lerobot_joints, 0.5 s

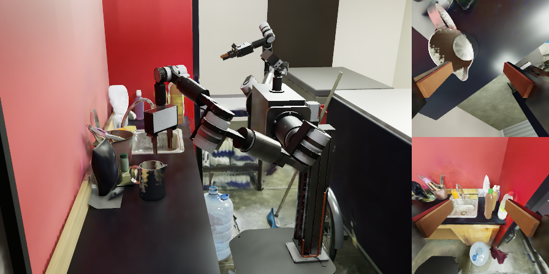R joints 140 32 -47 -115 127 93 43, 173 -534 415, 93 2 -36, 2 -100 -1, 74. L joints -31 73 4 -74 -117 103 -16, 534 295 190, 0 0 -100, -69 -73 0, 74. Camera 512 1775 774, -9 -93 -34, -99 10 0
{"right_j1.pos": 140.2, "right_j2.pos": 32.3, "right_j3.pos": -47.4, "right_j4.pos": -114.9, "right_j5.pos": 126.8, "right_j6.pos": 92.9, "right_j7.pos": 43.5, "right_grip.pos": 100, "left_j1.pos": -30.9, "left_j2.pos": 73.0, "left_j3.pos": 4.0, "left_j4.pos": -74.4, "left_j5.pos": -117.3, "left_j6.pos": 102.8, "left_j7.pos": -15.9, "left_grip.pos": 100}

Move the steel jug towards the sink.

{"right_j1.pos": 140.2, "right_j2.pos": 32.3, "right_j3.pos": -47.4, "right_j4.pos": -114.9, "right_j5.pos": 126.8, "right_j6.pos": 92.9, "right_j7.pos": 43.5, "right_grip.pos": 100, "left_j1.pos": -25.4, "left_j2.pos": 71.5, "left_j3.pos": 5.9, "left_j4.pos": -76.9, "left_j5.pos": -113.4, "left_j6.pos": 97.4, "left_j7.pos": -14.7, "left_grip.pos": 39}
